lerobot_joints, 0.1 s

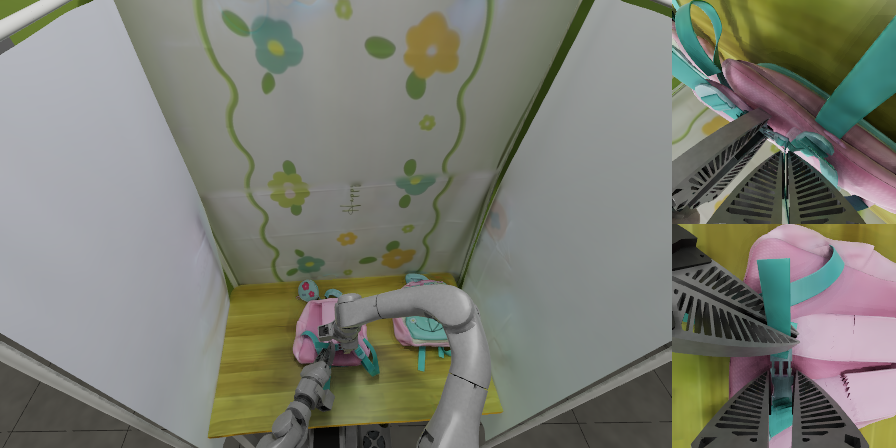R joints 45 -24 -125 -116 76 -58 15, 439 -74 72, 13 -1 -99, 99 8 13, 28. L joints 102 23 31 -137 130 -8 -34, 435 -20 84, 87 -34 -36, 2 75 -66, 3. Camera -46 -18 1259, 68 -2 -73, -2 -100 1
{"right_j1.pos": 45.3, "right_j2.pos": -24.4, "right_j3.pos": -125.3, "right_j4.pos": -116.2, "right_j5.pos": 76.2, "right_j6.pos": -57.6, "right_j7.pos": 14.6, "right_grip.pos": 23, "left_j1.pos": 101.7, "left_j2.pos": 23.1, "left_j3.pos": 31.1, "left_j4.pos": -137.4, "left_j5.pos": 129.9, "left_j6.pos": -8.1, "left_j7.pos": -34.0, "left_grip.pos": 3}

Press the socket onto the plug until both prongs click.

{"right_j1.pos": 45.7, "right_j2.pos": -25.0, "right_j3.pos": -125.7, "right_j4.pos": -117.0, "right_j5.pos": 75.5, "right_j6.pos": -57.3, "right_j7.pos": 14.7, "right_grip.pos": 0, "left_j1.pos": 101.7, "left_j2.pos": 23.1, "left_j3.pos": 31.1, "left_j4.pos": -137.4, "left_j5.pos": 129.9, "left_j6.pos": -8.1, "left_j7.pos": -34.0, "left_grip.pos": 0}
